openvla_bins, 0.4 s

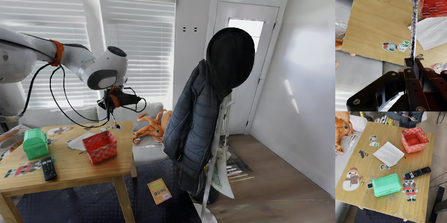R -305 -4 722, -37 62 69, -78 20 -59, 8. Camera 478, 1 -92 -39

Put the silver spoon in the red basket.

108 148 101 156 113 145 0
